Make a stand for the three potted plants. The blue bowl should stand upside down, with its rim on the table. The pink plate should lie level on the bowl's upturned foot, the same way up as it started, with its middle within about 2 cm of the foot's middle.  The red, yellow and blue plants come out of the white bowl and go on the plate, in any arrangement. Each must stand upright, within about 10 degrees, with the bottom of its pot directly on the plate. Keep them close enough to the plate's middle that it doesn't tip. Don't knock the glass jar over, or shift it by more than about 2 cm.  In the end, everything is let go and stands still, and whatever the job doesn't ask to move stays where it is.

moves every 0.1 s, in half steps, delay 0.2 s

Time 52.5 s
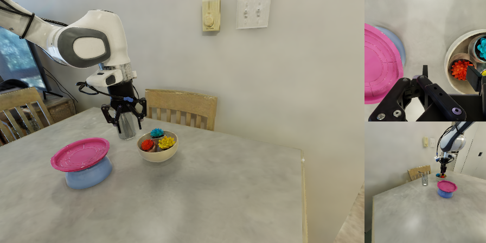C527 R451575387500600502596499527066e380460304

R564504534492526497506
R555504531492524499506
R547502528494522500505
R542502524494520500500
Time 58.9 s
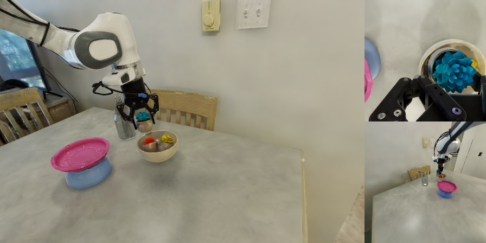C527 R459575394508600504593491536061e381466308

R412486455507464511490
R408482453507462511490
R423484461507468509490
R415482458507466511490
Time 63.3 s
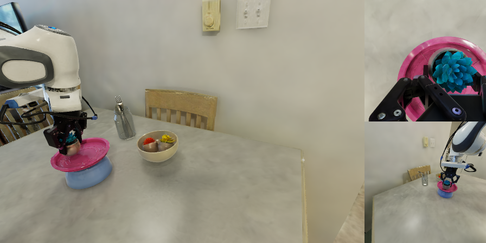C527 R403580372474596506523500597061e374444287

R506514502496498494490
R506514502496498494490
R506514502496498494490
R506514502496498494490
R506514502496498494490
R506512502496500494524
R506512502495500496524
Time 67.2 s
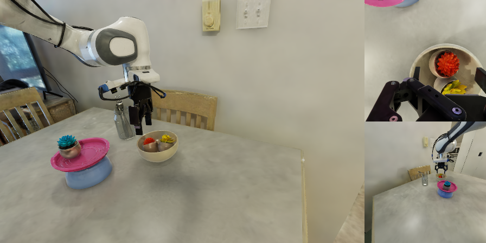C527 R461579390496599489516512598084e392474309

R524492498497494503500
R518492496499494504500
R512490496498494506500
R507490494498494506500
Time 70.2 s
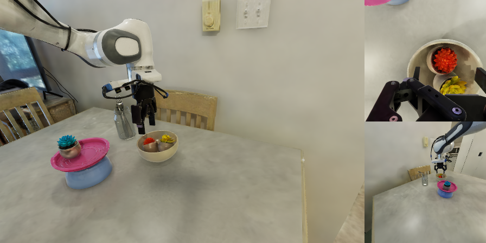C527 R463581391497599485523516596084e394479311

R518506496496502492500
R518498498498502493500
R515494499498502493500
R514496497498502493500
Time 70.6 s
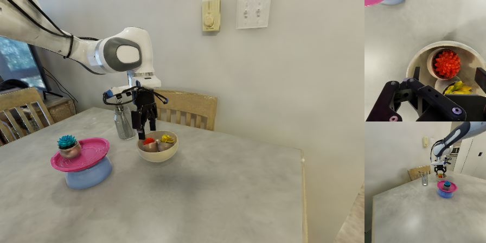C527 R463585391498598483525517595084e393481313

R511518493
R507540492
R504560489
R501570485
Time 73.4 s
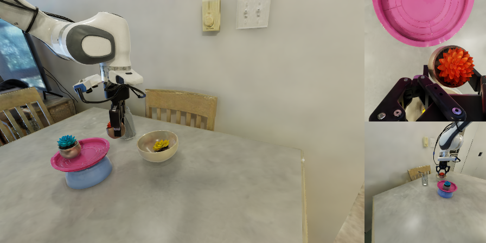C527 R438575386482598496484501599061e386459301

R417484476521472523490
R423488478520474520490
R431492479517476517490
R439492482517480517490
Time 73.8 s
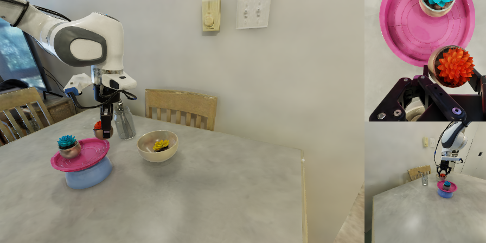C527 R429575384473596500471492595061e386455297

R449492483514484514490
R461496485513488511490
R471500487512492509490
R474502488510494508490
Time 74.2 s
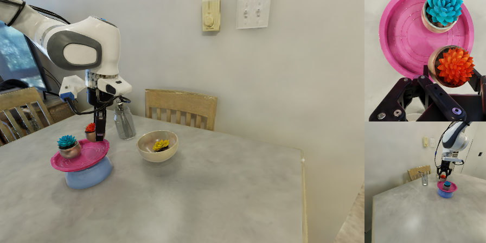C527 R422576383468595501463487592061e386454296

R476504491511496506490
R477506492511496506490
R477506494509498505490
R479502492508498507490
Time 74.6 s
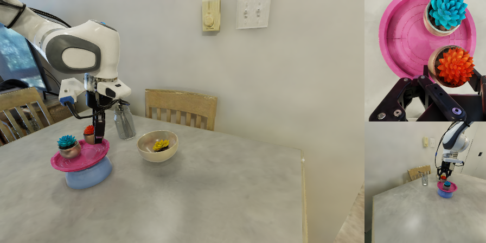C527 R421577382467594501461485591061e386454295

R482498496508498507490
R484496496509498505490
R484496496507498505490
R484496496507498505490
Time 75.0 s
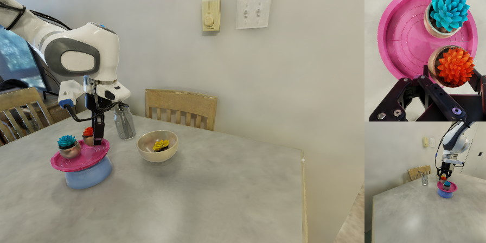C527 R420579381466594502460484590061e386454295

R484496496507498505490
R487494495507498505490
R492492493
R494490493
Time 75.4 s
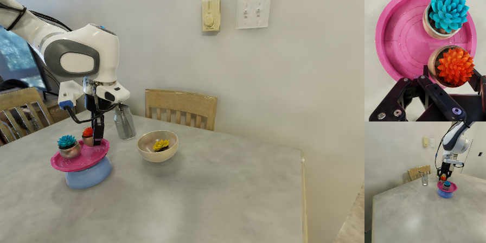C527 R419579382465594503460482590061e386453295

R495490496
R496492499
hold
hold
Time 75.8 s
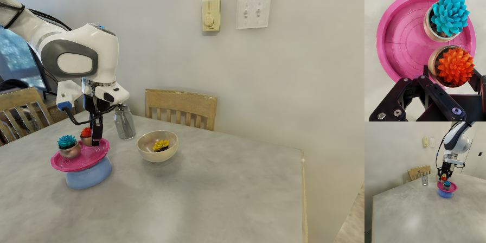C527 R418578381464593505460480589061e386452294

R502504501
R502504501
R502504501
R502504501
R503504503
R503504503
R503504503
R501504503
R501504503
R501504503
R501502503
R501502503
hold
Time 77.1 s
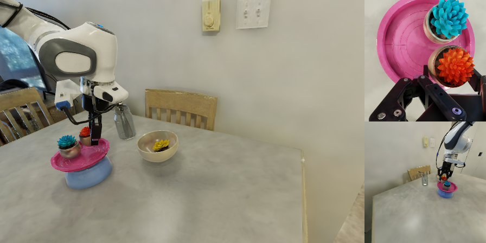C527 R418578381464593505460480589061e386452293

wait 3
R503502503497504501490
R503504503497508501490
R506510502496516505490
R508514501493522506490
R511518500493526508490
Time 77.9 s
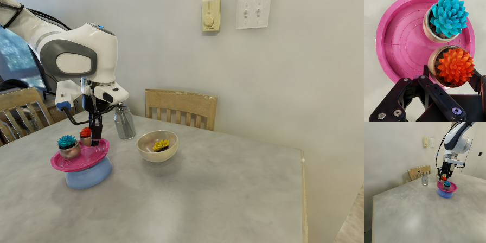C527 R418578381464593505461480590061e386452294

R511518500493526508490
R511520500495520507490
R508522501496516505490
R506518500497512503490
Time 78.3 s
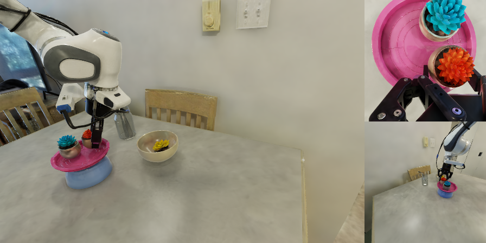C527 R419581381461592507471481594061e387454295

R504514501497508503490
R504508501497506501490
R504504501
R502504501
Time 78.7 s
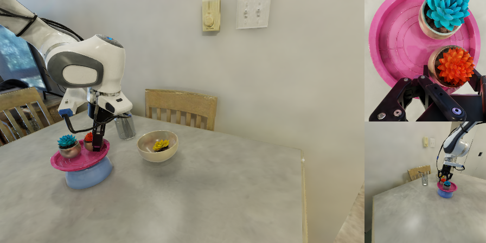C527 R419584381460591508475481595061e388455296

R502504501
R504504501
R502504501
R502504501499502502524
R502502501499502502524
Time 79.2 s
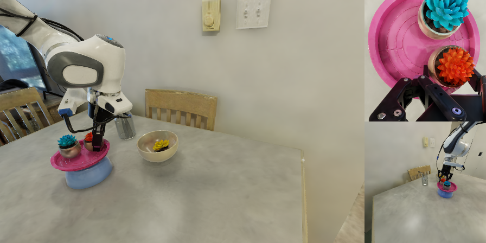C527 R420584381460591508477482595061e388455296

R502502501500500500524
R500502500500500500517
R498470482500498500508
R500438466
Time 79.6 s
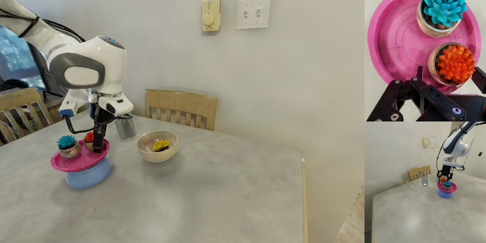C527 R420584381460591508478482596081e389456296

R530414466500496496500
R557396468498492489500
R577420475496488482500
R585452489496486477500
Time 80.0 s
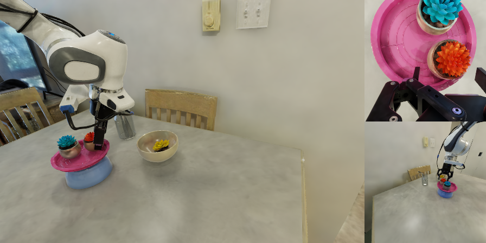C527 R423580381461592509477481596085e389454295

R586484498494484476500
R565502498492486480500
R570516507493486478500
R581522513492484476500
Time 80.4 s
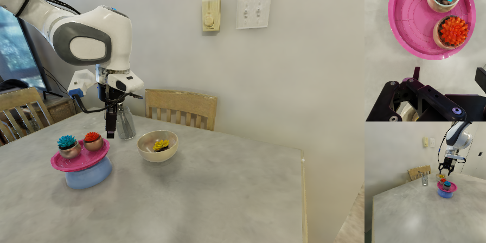C527 R436571381470595508472483594085e389453293

R593526519494482470500
R581520517495484475500
R583522518495482473500
R587522517495480473500
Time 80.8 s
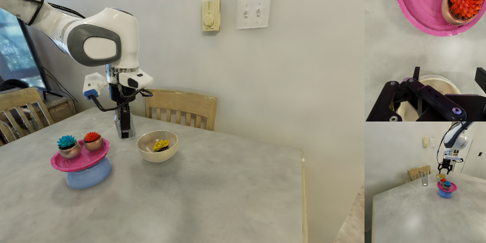C527 R446574383480598505466488593085e391457296

R589522518496480471500
R572518514496482475500
R564514511496482477495
R557508508495482479495
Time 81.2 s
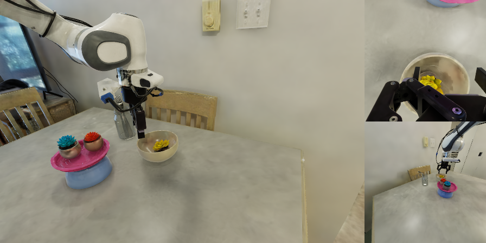C527 R458578386490599503461493592085e393462300

R551504506494482481495
R545500506495484483500
R539500504495486483500
R529496502496488488500
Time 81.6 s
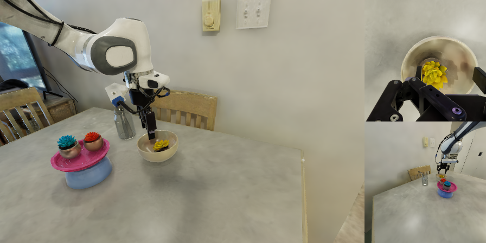C527 R465580387498600502457497590079e395466303

R525496501496488488500
R525496501496486488500
R528496500496486488500
R528496500494486487500
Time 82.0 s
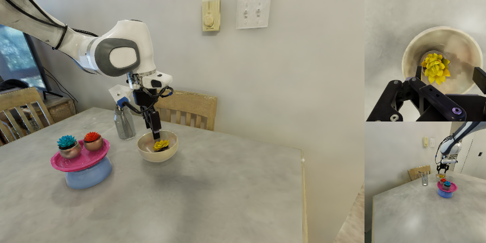C527 R468581388501600502455498589079e395468304

R526496499496488488500
R520496499495488490500
R513494499495490492500
R510492497495490492500
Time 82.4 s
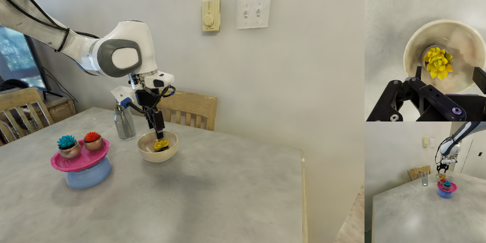C527 R471582388504600502454500589079e396469305

R510492497496490492500
R508492496496490492500
R505492498498492495500
R503494497497494497500
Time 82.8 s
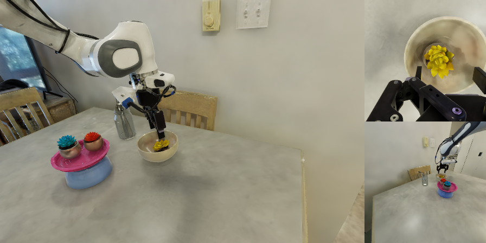C527 R472582389506600501452501588079e396470305

R501496496
hold
hold
hold
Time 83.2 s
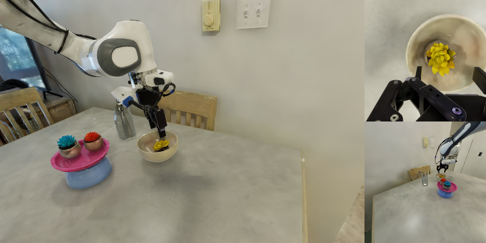C527 R473581388508600500450504586079e395470305

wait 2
R497500497501506498500
R495500496502512494500
R493506491503520491500
R490512488505528487500
R488528485504524489500
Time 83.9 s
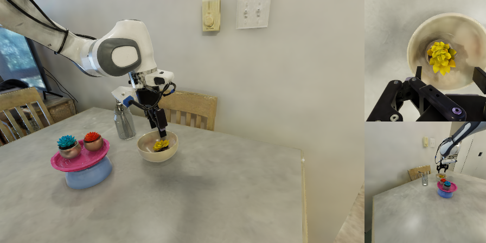C527 R473581388509600500451504587079e394469305

R490540486503518492500
R492530486501512496500
R498520489501510496500
R501510492501508498500
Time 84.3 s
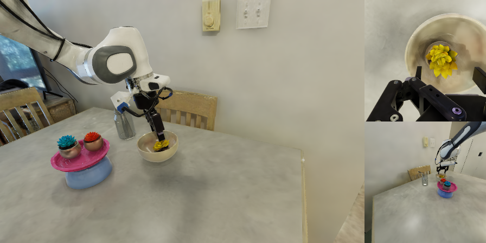C527 R473585388514599501458505591079e392469307

R500506494501508498500
R500504496501506498500
R498504495501506498500
R501524496
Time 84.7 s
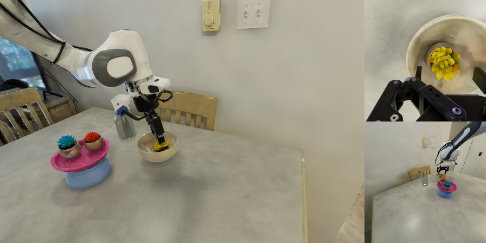C527 R473586387514599501460505591079e392470307

R503544497
R507560498
R510570502
R511564504
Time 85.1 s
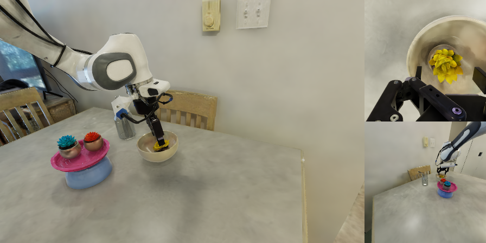C527 R473589386515599500461505592079e392471307

R510554508
R510538514
R508524518
R509514516505502504460
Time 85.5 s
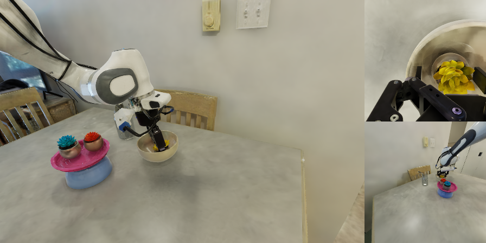C527 R474598385517599499461508592079e393475310

R507508515505502504460
R507506515505502504460
R506506513504502506460
R497482497504502506460
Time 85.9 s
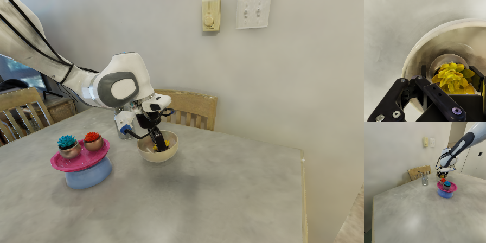C527 R474599385517599499461508592064e393477310

R485456484504502506460
R479412482502504505460
R470374478502504505490
R446362467502518505490
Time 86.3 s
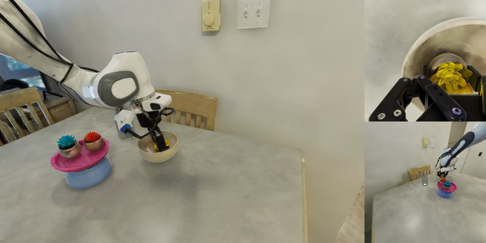C527 R474598385517599500462507592061e393475310

R424368457502532507490
R413404457500544506490
R413438464500550506490
R415466460500554506490
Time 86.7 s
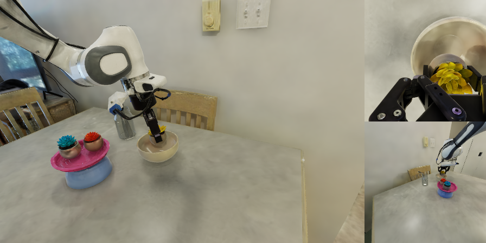C527 R471581385516599501471504596061e389465305

R416480456500554506490
R414484449500556506490
R411482446500556506490
R408476444502556507490
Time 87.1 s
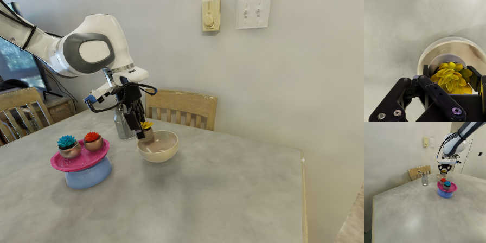C527 R460576382515599498498502600061e381458302

R405474446502556507490
R403472445504556508490
R403472445504556508490
R404474443504556508490
